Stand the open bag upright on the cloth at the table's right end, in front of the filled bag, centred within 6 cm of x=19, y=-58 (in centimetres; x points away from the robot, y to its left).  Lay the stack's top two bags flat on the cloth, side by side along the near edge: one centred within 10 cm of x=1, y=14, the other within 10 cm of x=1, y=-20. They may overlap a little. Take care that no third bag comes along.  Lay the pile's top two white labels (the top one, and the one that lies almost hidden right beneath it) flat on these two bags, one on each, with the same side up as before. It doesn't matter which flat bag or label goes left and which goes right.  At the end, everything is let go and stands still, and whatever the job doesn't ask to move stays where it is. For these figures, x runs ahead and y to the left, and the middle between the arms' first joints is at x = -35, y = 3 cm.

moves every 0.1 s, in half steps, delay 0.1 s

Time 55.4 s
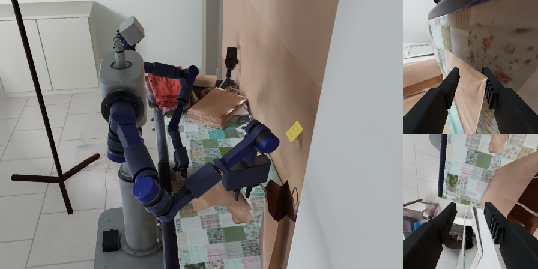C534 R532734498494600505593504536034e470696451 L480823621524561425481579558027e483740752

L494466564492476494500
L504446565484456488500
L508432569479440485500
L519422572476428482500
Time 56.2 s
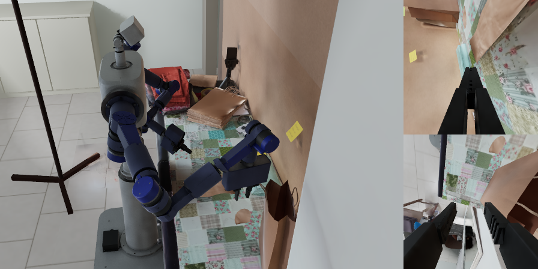C534 R532734498494600505593504536034e470696451 L487799652583537460467593517000e454769764

L547482605497422503500
L548488609497422505500
L549492613498426509500e460534447
L548496609498430513500e465528452
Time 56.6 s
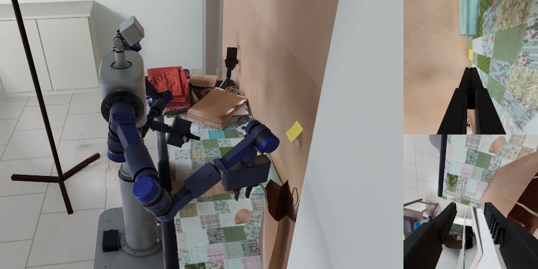C534 R532734498494600505593504536034e470696451 L498795675592538511462592494000e445779753

L543504610494442523500
L540510609490456530500
L537518612486474539500
L532526611480488547500e474498560
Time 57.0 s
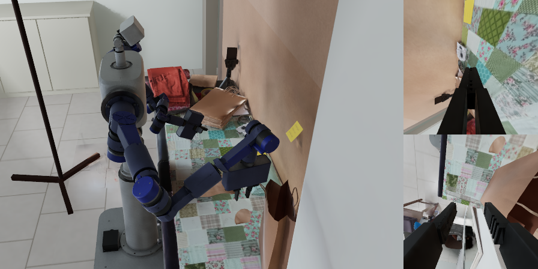C534 R532734498494600505593504536034e470696451 L507797698572556541451583473000e440781751

L527532613472500554500e466494577
L520540613467508560500
L523536614467512560500
L524534612465512560500
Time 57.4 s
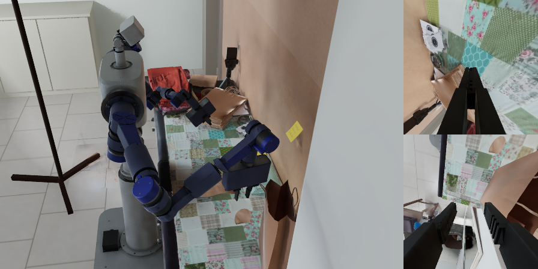C534 R532734498494600505593504536034e470696451 L512804722542587525421549462000e436778766

L525534614465512560500
L525532614465512560500
L515514564481504535500
L506498515494498508500
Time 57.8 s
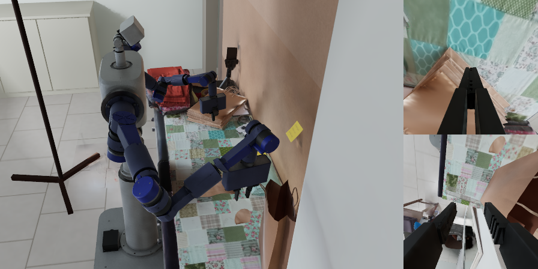C534 R532734498494600505593504536034e470696451 L517812745502600502407503464000e441770778

hold
hold
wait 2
L495508510500522500500
L489516518500544500500
